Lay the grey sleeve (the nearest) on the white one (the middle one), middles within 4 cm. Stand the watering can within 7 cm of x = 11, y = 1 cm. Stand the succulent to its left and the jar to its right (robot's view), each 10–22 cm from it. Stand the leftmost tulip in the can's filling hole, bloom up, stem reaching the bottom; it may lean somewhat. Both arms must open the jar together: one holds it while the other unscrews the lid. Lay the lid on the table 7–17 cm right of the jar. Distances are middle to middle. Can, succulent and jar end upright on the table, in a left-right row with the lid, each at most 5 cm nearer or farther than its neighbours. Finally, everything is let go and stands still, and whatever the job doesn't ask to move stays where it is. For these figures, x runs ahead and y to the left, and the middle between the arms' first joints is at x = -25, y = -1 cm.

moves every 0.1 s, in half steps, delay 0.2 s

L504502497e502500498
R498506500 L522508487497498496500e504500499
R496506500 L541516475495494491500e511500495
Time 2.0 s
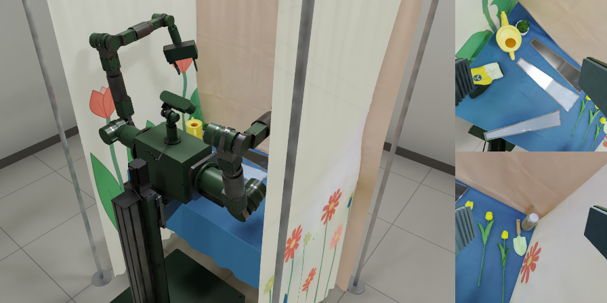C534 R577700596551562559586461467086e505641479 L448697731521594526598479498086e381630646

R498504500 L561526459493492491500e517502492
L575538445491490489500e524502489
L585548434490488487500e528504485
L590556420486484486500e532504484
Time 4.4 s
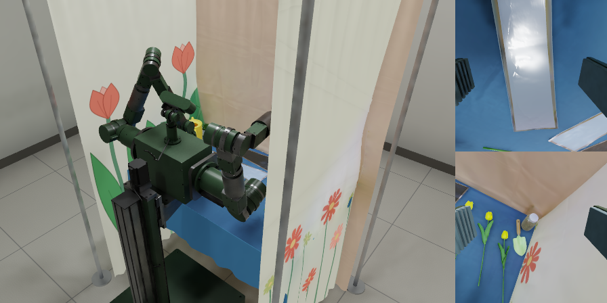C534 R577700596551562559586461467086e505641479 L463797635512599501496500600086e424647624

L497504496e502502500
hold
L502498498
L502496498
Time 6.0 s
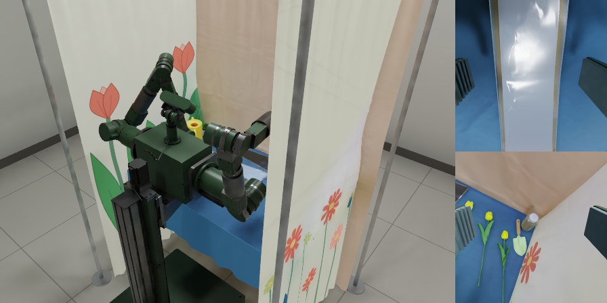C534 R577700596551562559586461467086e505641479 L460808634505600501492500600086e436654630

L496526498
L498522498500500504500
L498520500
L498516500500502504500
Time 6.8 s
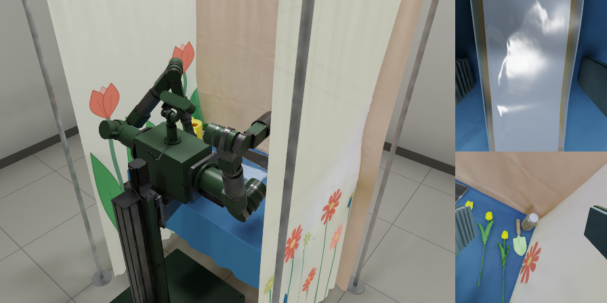C534 R577700596551562559586461467086e505641479 L460816635499600501491499600086e443660638

L500502500500500500472
L500502500500500500472
L500500498500500500487
L500500500500500498488
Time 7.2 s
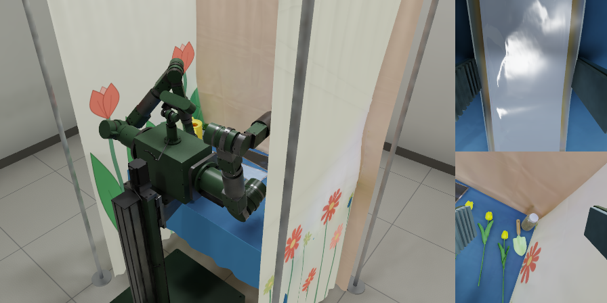C534 R577700596551562559586461467086e505641479 L460816634500600500492500600071e444661639

L500502500500500500488
hold
L502488500
L500476500
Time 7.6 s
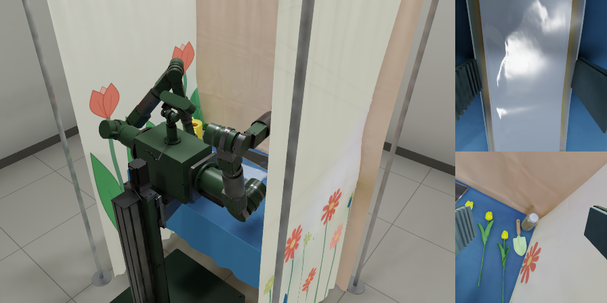C534 R577700596551562559586461467086e505641479 L460816634500600500492500600071e443660639

L500472500
L502472500
L502472502
L502484500
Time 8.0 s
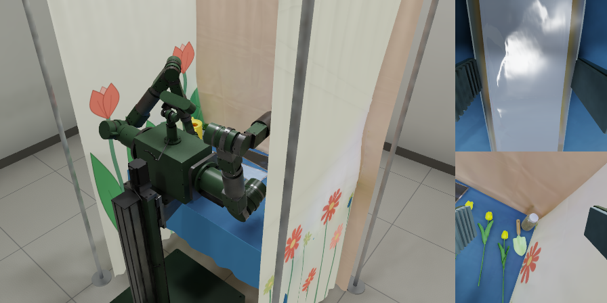C534 R577700596551562559586461467086e505641479 L460811634499600500492499600071e441657637

L502496500
hold
hold
hold
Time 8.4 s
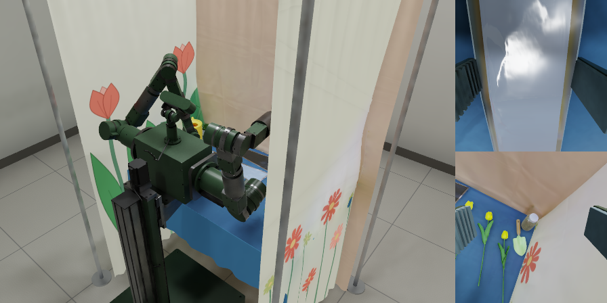C534 R577700596551562559586461467086e505641479 L460809635500600501492499600071e438655637

L508490499498506498490e493492511
L528462499493520495490e472476531
L549424508489538493490e447458552
L562392524487550488490e423448569
L561370546492558487490e406446579
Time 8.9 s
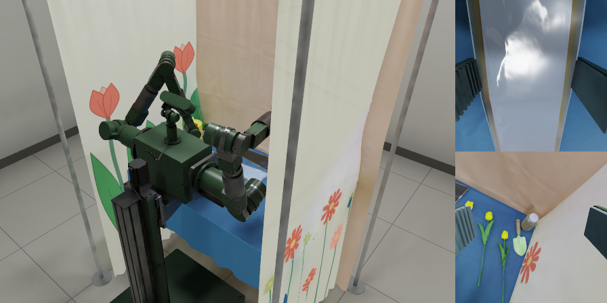C534 R577700596551562559586461467086e505641479 L465801635501600495508504600071e431650643

L548360568496558485490e395452584
L530362584500556486490e391460581
L511380588505546489490e401474570
L500406579505534491490e419484554
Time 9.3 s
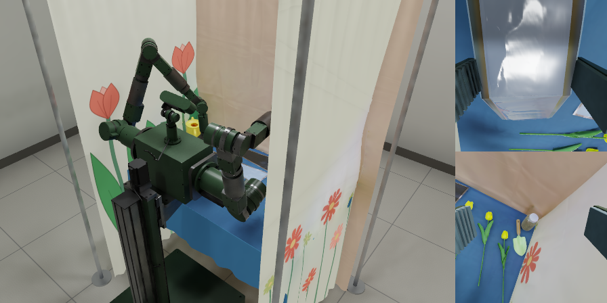C534 R577700596551562559586461467086e505641479 L475773648507599490551505586071e413641659

L496444550503520494490e450492532
L498480518500506498490e480498512
L500496502
hold
